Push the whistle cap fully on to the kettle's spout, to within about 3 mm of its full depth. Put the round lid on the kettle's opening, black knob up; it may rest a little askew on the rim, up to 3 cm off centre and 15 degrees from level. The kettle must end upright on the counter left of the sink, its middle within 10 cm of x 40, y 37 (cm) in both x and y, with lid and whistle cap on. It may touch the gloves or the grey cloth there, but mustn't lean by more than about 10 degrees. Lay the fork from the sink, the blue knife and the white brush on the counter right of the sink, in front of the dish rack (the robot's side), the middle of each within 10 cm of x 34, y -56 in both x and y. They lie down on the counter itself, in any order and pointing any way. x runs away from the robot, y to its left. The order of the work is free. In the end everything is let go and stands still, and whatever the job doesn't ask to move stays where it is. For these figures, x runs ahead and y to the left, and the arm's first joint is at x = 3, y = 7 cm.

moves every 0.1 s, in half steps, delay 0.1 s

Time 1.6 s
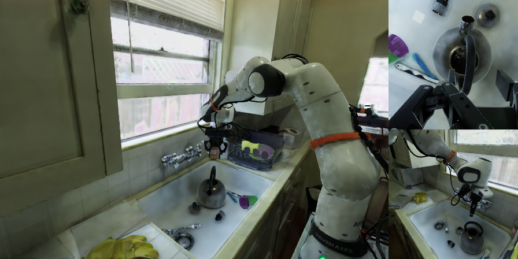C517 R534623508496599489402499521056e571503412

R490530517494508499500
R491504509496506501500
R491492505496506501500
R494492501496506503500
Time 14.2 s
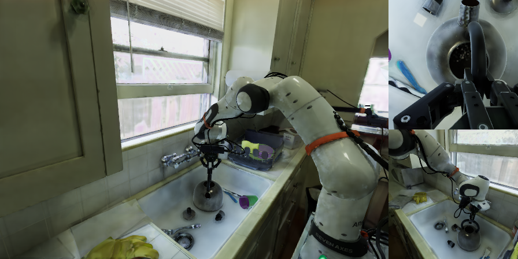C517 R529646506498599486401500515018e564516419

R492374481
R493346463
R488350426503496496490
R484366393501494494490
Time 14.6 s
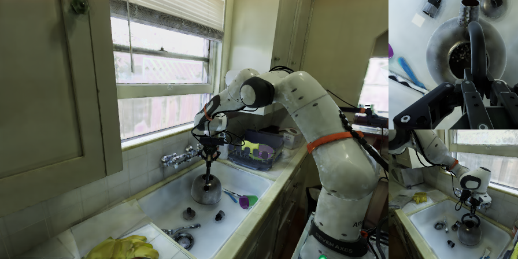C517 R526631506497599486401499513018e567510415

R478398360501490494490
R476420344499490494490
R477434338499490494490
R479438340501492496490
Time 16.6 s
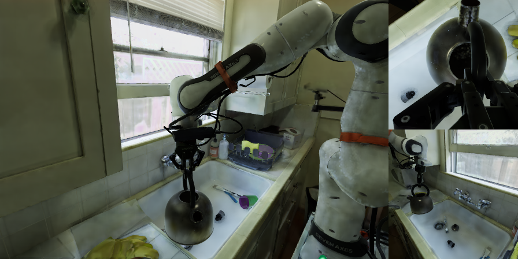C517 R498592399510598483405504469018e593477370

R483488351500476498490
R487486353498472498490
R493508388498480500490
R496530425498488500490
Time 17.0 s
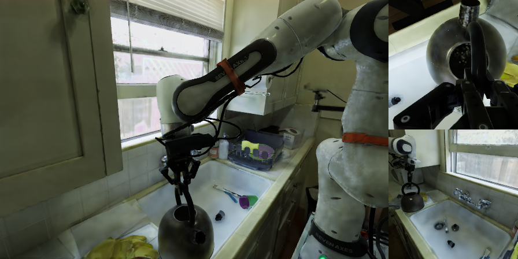C517 R495592374515598486413507451018e593477367

R499530464
R494524487
R489514494499504504490
R486506496499504506490
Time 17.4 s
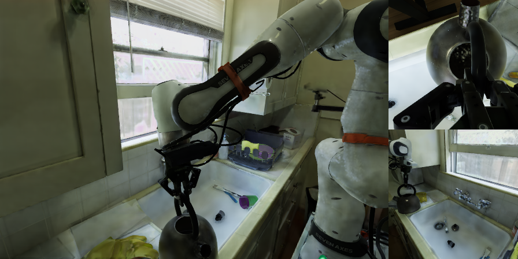C517 R497596370518597486415508449018e592477366

R486502496499504506490
R486502496499504506490
R491502495499504504490
R495502495
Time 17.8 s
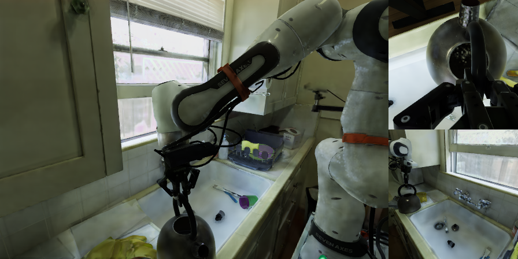C517 R495596370516598486414507449018e592477366

R499502496
R499500496
hold
hold
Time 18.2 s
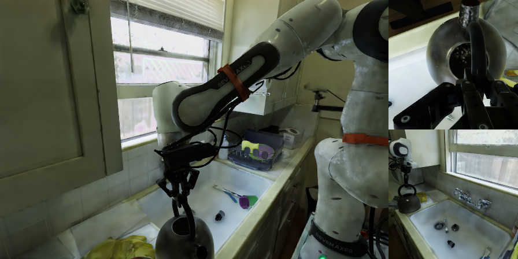C517 R495596370515598486414506450018e592477366

hold
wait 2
R500510500
R500522500
R500526500
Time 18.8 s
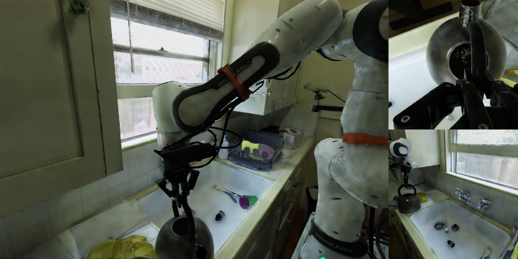C517 R495596370515598486413506450018e592477366

R500528500
R500524500
R500520500
R500514500
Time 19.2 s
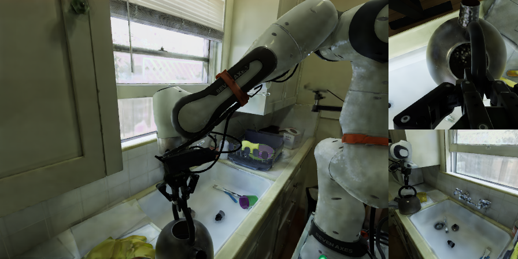C517 R495600370515598486413506451018e590478366

R500508498
R502504498498500500538
R502502498498500500538
R502502498498500500538
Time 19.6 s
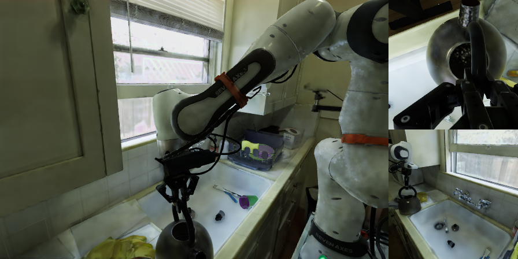C517 R495601370515598486413506451023e590478367

R504506501500498500528
R506510501500498498518
R508512501500498498509
R508512501
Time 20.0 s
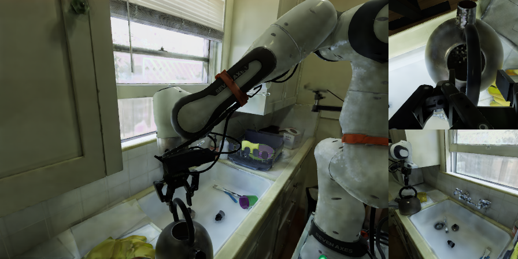C517 R494600370514598485413505451056e590478366

R506510501
R504508501
R500506502
R498504502
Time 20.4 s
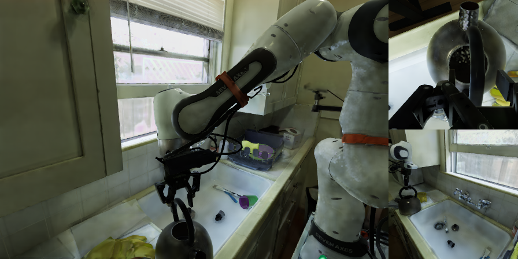C517 R495601369515598485413506451056e590478366

R498504502
R496502501
R498500502
hold
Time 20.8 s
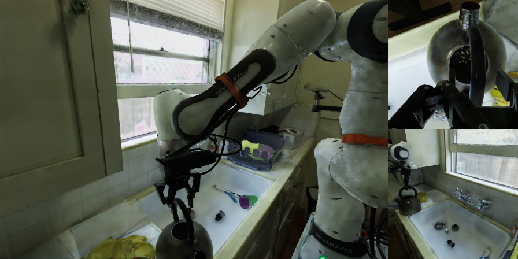C517 R495601369515598485413506451056e590478366

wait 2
R499460508
R500420516
R503398537496472497500
R511390556493446493500
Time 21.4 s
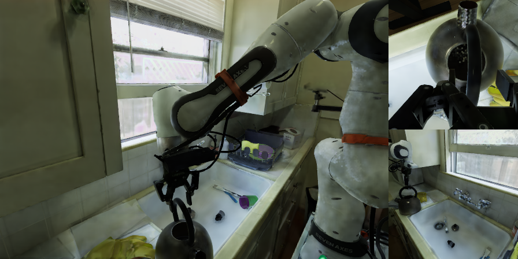C517 R494597370514598486414505449056e591477367

R516408581491428491500
R517432597489418489500
R527474617489426489500
R533508629491436489500
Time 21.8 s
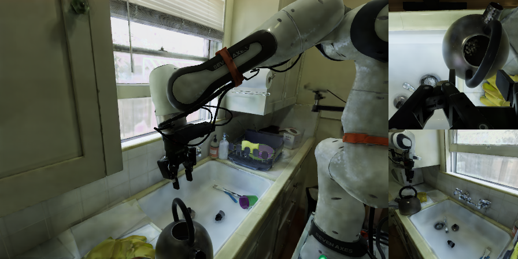C517 R496584383522597490442504419056e592477368

R543550637493456489500
R550576640495474491500
R551596634497486494500
R554610628499490496500
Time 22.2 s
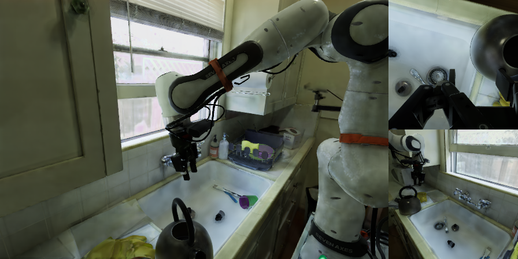C517 R502591401527596492457504410056e589478371

R557618618498490498500
R556622612498490498500
R557622604499466494500
R555622600501440490500
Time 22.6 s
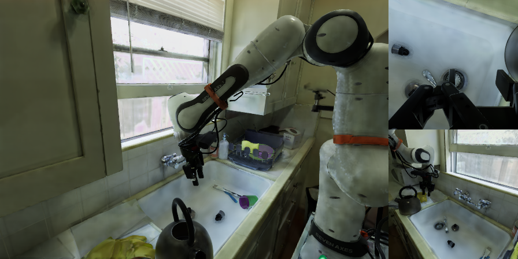C517 R510609420529595492463504407056e582481377

R554626596502422486500
R552630594500416484500
R554634594500414484500
R556638598498416486500
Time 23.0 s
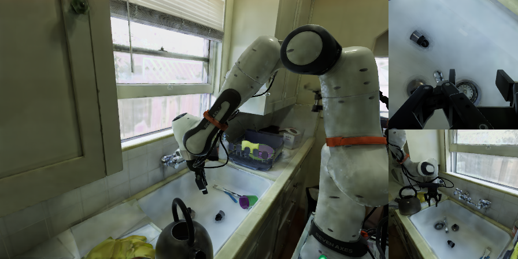C517 R520630436536593509507506400056e570488384

R558640598498416486500
R558640598498418486500
R558642598498418486500
R556642596500418486500
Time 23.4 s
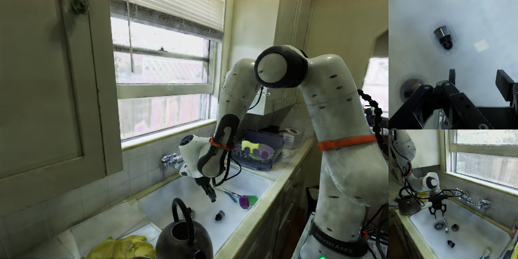C517 R527649449536590523545505411056e561496390

R551646589500430488500
R544648582499440490500
R528630566501462492500
R513612554503478494500
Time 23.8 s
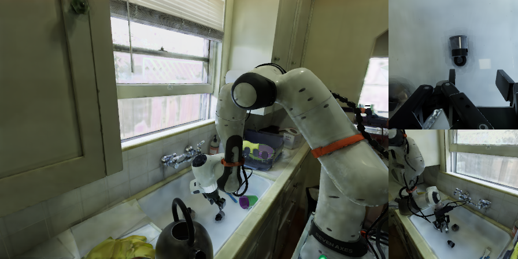C517 R537670460531589534573500432056e550510398

R497570538503490496500
R488536529504494501500
R485510520
R490498517
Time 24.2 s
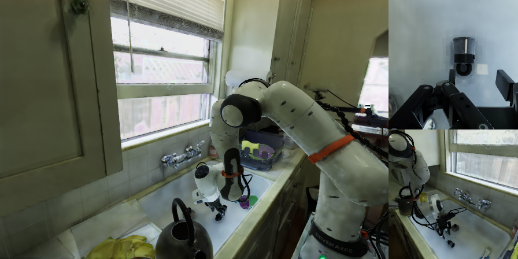C517 R539681464530589535578498438056e544522401

R494494513
R496496512
R497496508
R497498504
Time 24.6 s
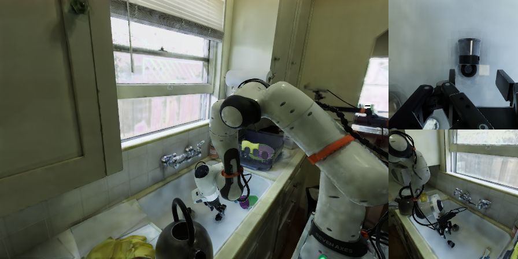C517 R538681465529588536579499439056e544522401

hold
hold
hold
hold
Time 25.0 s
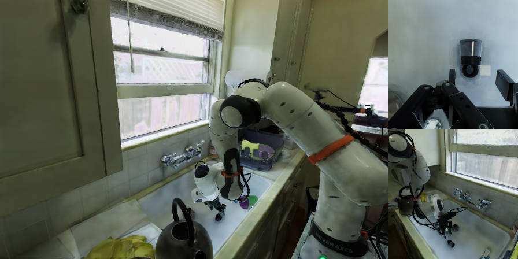C517 R537681465529588537578500438056e544522401

hold
hold
R511526509
R519550521
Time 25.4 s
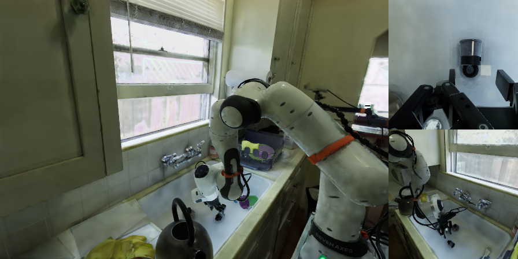C517 R538681466529588537578500438056e543524401

R525570527
R524582533
R518576531
R514566528
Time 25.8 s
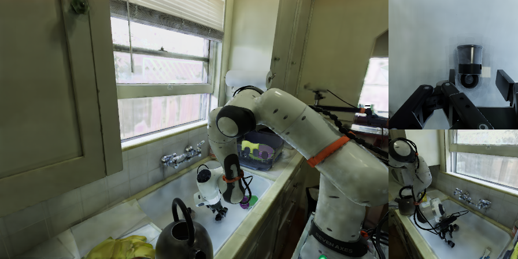C517 R541689468530588537578500438056e541530403

R505544521
R500524516
R496512512
R497504508
